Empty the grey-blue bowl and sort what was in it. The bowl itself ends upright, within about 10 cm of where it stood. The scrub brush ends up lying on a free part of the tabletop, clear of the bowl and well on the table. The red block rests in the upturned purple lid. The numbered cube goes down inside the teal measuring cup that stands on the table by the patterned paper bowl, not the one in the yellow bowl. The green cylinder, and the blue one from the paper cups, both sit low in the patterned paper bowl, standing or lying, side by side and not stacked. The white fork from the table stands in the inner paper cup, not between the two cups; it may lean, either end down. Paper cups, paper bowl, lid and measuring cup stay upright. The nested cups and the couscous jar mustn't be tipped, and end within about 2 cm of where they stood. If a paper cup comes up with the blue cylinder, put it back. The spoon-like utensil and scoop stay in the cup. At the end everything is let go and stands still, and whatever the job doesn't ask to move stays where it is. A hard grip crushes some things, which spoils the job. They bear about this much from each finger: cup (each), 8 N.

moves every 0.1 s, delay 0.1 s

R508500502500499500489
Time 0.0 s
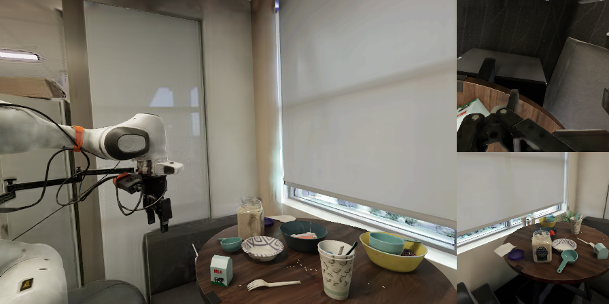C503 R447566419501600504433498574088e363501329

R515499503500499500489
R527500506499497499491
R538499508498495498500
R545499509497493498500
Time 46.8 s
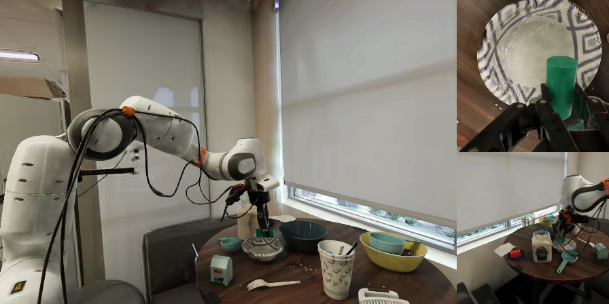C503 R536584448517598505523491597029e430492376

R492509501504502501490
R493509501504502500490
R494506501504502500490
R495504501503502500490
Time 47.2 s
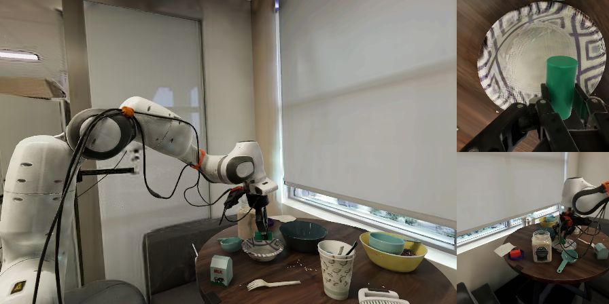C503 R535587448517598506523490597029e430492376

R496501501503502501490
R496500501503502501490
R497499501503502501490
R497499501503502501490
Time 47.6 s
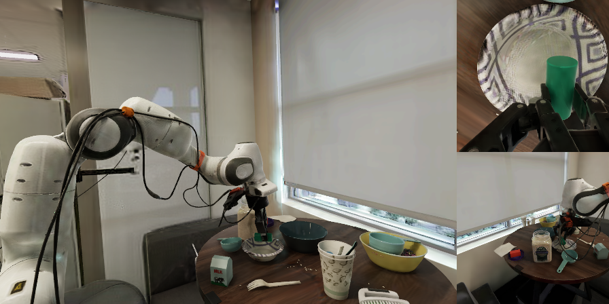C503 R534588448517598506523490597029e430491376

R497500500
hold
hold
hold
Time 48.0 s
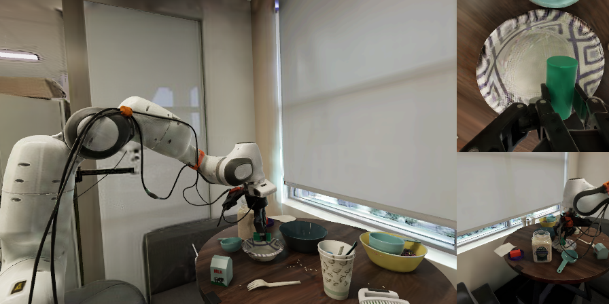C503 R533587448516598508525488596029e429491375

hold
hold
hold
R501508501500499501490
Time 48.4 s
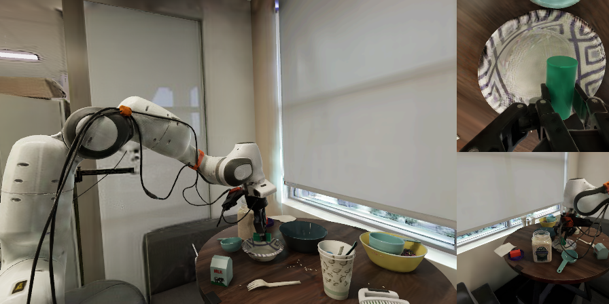C503 R533588448516598508525488596029e429491375

R501515502501499502490
R501519503501498503490
R503521503500498502490
R505520503
R506518503
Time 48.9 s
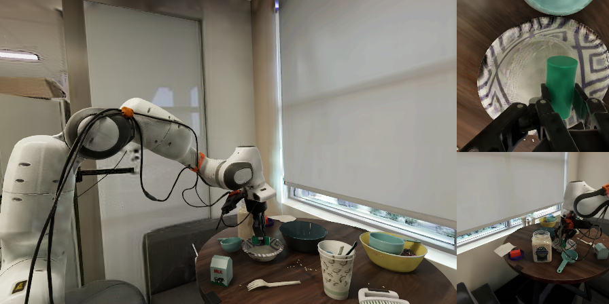C503 R532591448515599509526487596029e430491375

R506516503
R506513503
R506512503
R506513503
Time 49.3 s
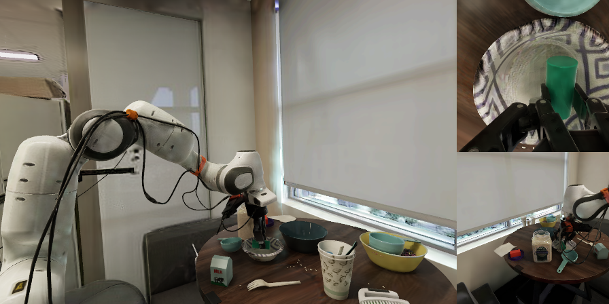C503 R532595449514599509526487596029e431492376

R505513502
R505511502
R505509502
R505506502500498501514
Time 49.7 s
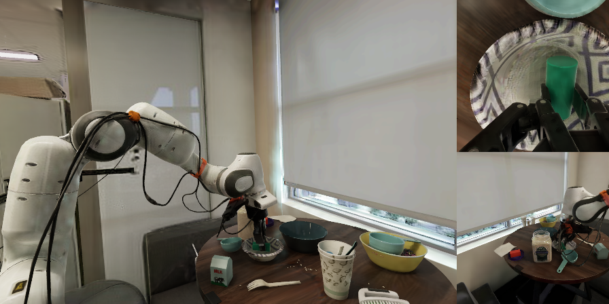C503 R533597449514599509526487596029e432492377

R505505502500498500511
R505505502500498500511
R505505502
R505505501
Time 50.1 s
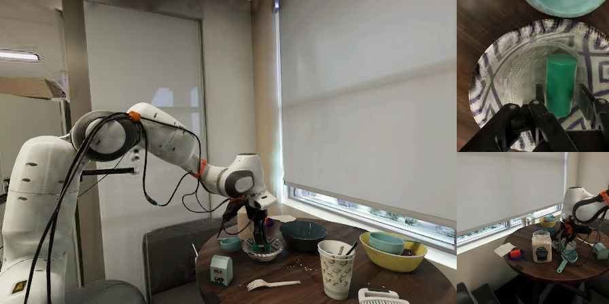C503 R533597449514599509526487596040e432493377

R504503501
R504501501
R504499502
R503498502
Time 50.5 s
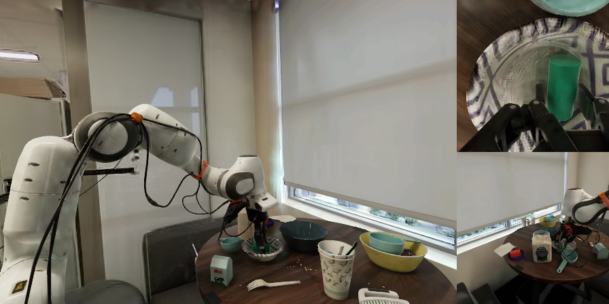C503 R533599449514599509524488596040e433493378

R502498501
hold
hold
hold
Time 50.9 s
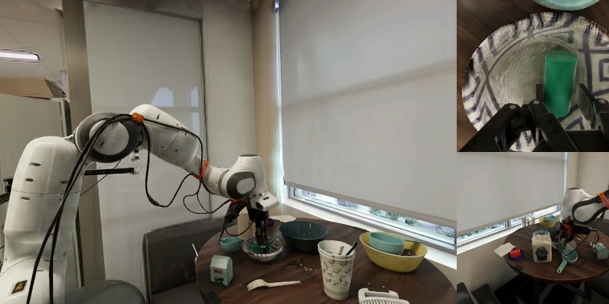C503 R534598449515598510524487596040e433493378

hold
hold
hold
hold
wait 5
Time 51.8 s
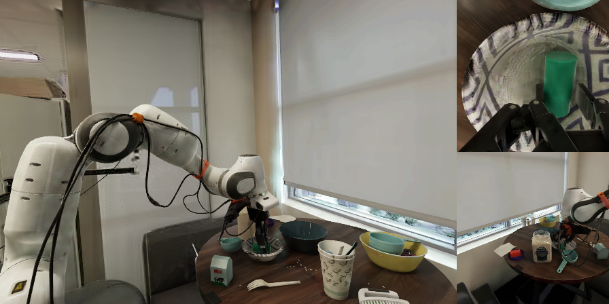C503 R534598449514599510524487596040e433493378

hold
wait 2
R498489499
R497478498
R497471497500501500500
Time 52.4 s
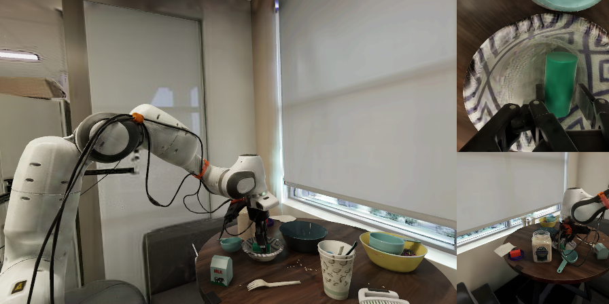C503 R534598449514599509524488596040e433493378

R496466496500502500500
R505465496498506500500
R514466497497509499500
R524471499496513498508
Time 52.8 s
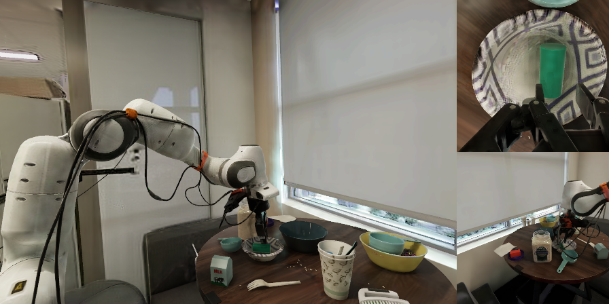C503 R534589449513599509526488596040e431492377

R532477500495514497508
R539485502494516497507
R544491504494516497500
R548495506494516497500
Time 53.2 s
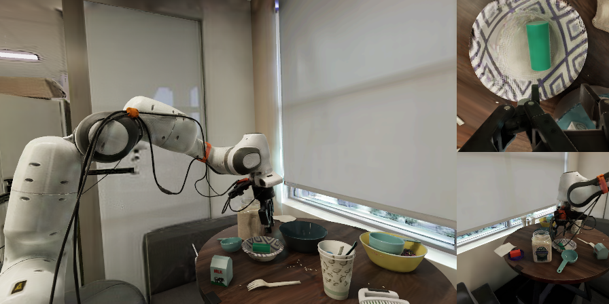C503 R541580449515599505537490592049e434494378

R549497507493516496500
R550499507493517496500
R549499508493517495500
R549501509493516494500
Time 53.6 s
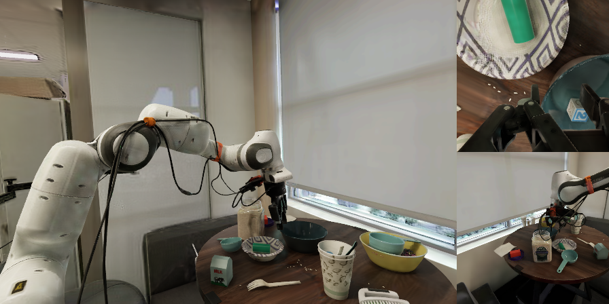C503 R552578450516599499550493586049e443500384

R547502509493515494500
R538502508494512495500
R534502507494510495500
R530502506495509495500
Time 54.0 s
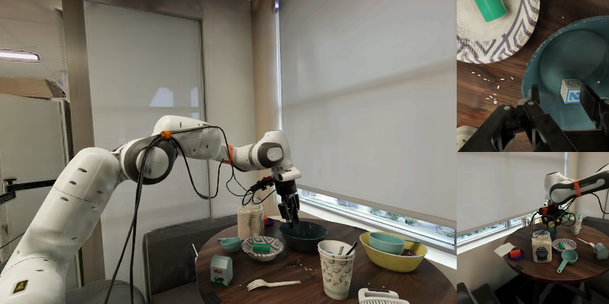C503 R563579452517598494560495579049e451509390

R527501505495508494500
R524501504495507494500
R520501504495506495500
R517502503495506495500
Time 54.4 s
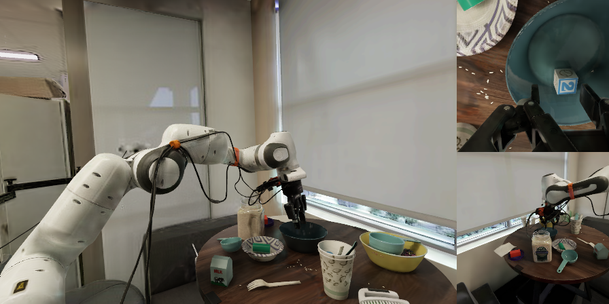C503 R569580452517598491565495576049e456515393

R516503503495505495500
R515505502495505495500
R514505502496504495500
R511503502496503496500
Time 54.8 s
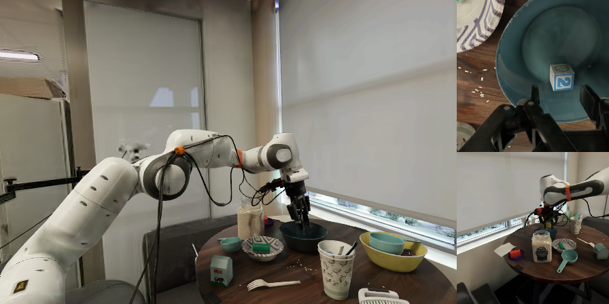C503 R572581452518598490567496574049e458519395

R508501502496503496500
R506499502496503496500
R505499502496503496500
R505499501496502496500
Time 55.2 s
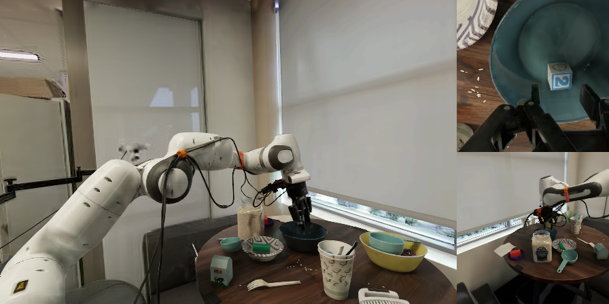C503 R573582452518598489568496573049e459521396

R504499501496502496500
R503500502497502497500
R502500502498501498500
hold
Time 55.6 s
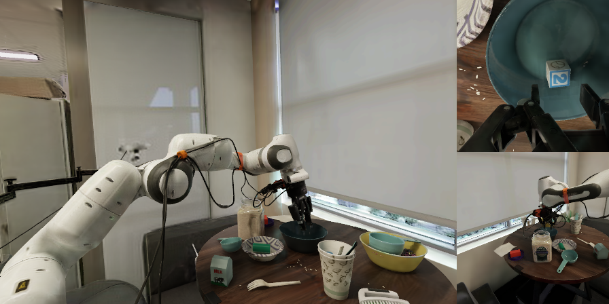C503 R574582453520597486569496572049e459522397

hold
R501500498
hold
hold
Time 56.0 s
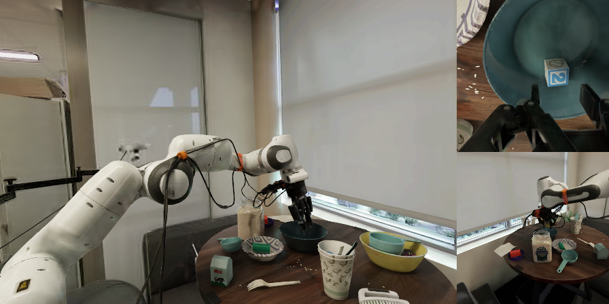C503 R575582453521597485569496572049e459523397

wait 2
R502509501501498500500
R505518502501496499500
R508528502501496499500
R510532501501495499500
R510528500501495499500
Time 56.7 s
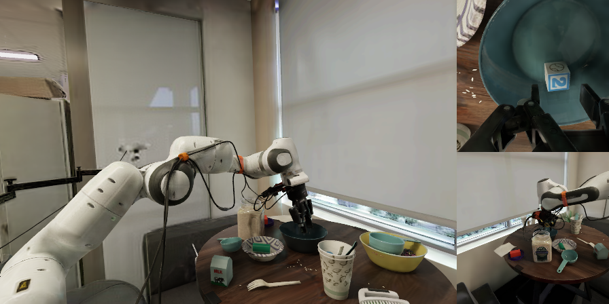C503 R575586453521597485569496573049e460524398

R509524499501496498500
R508519498501496498500
R506516498501497499500
R505513498501497499500
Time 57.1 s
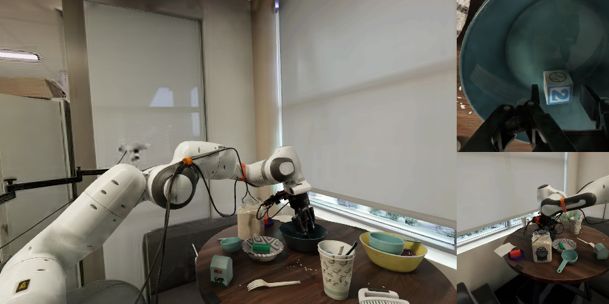C503 R577593453521597485568496573049e461526398

R505511499502497499500
R505510499502497498500
R505511499502497499500
R504511499501497499500
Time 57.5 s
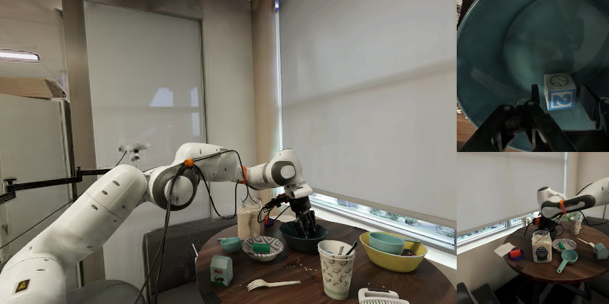C503 R578596452521597485568496573049e462527398

R504511499501497499500
R504508500502497499500
R504506500502497498500
R504504499502497498460
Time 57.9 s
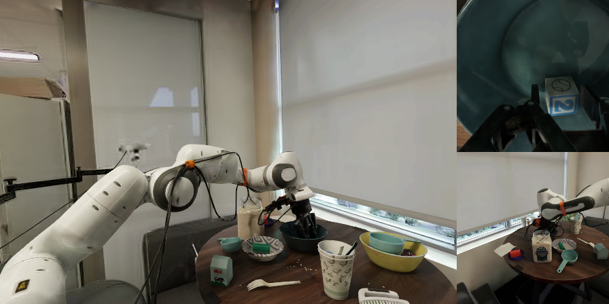C503 R578598452521597485568497573049e462528398

R503503499502497499460
R502502499501497499460
R501501499501497499464
R500501499501498499470
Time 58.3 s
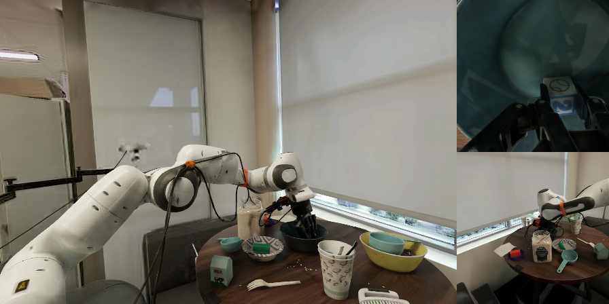C503 R579598452522596486567496574031e462528398

R499502499501498500470
R497502498500499501470
R497502498
R497502498
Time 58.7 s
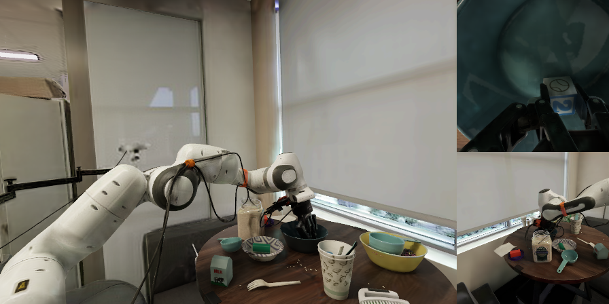C503 R580598453524596487566494575031e462527398

R497502499
R498502499
R498502500
R498501500
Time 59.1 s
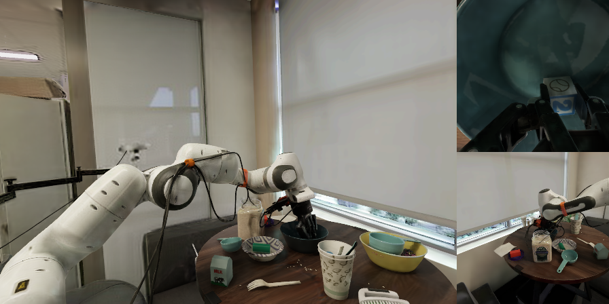C503 R580598452523596487566495575031e462526397

R498501500
R498501500
R498501500
R498501500
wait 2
R496490500
R494479501
R490466501
R489453503
R481447503
R474446503
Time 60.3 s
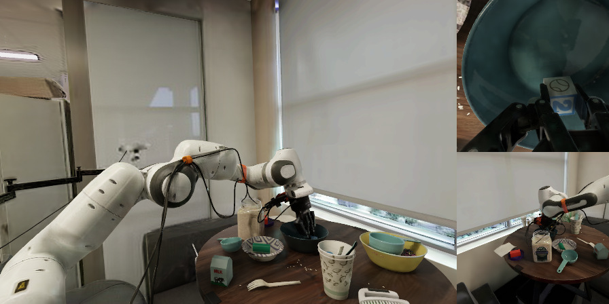C503 R577593452521597486566496575031e460523397

R467455501
R462464499
R459473495
R458477493
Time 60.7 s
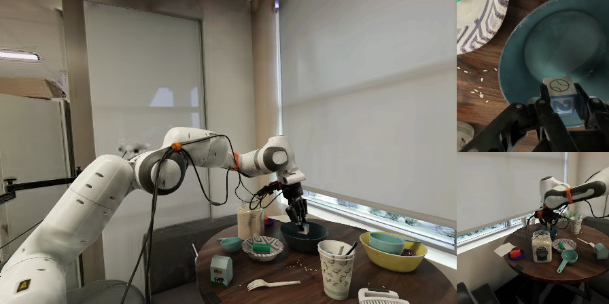C503 R569582452521597487565496576031e454515394

R458481492500501497490
R458484493500501496490
R459487494501500496490
R459488495501499496490
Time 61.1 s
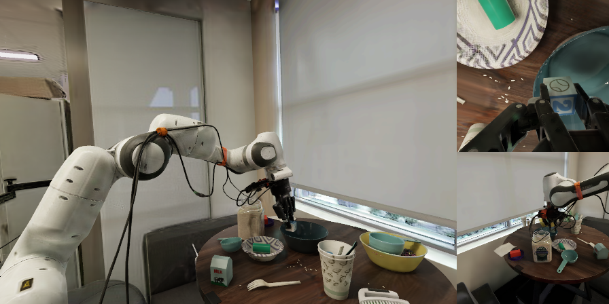C503 R557579450519597486564498577031e446505390

R460490496501499495490
R461491496501499495490
R461492498501498495490
R462493499502498495490
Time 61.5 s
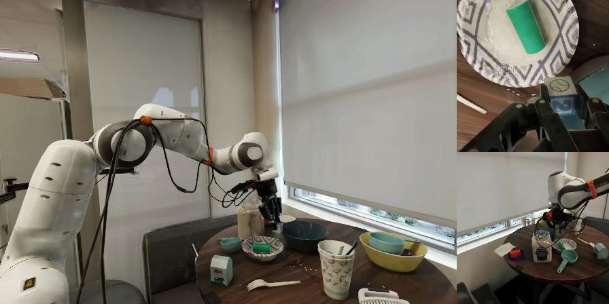C503 R544579449520597485561500579031e437497385

R464493501502498495490
R465493501502498495490
R466493503502498495490
R467493505502498495490
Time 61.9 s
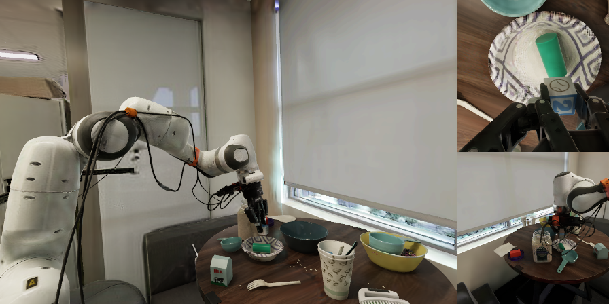C503 R531581448520597485557500582031e429492380

R468494507502499495490
R468494508502499495490
R470494510503499495490
R473493510503499495490
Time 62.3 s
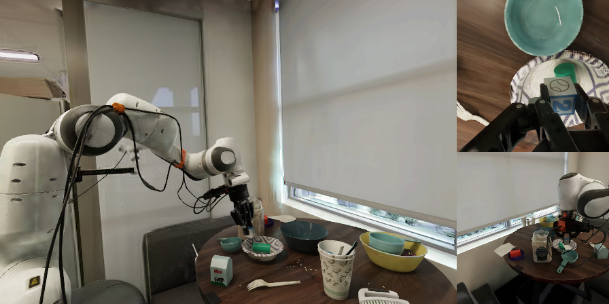C503 R518583449521597485554502584031e423489376

R483491509503500495490
R488490509503500495490
R492490510503500495490
R494490511504501495490
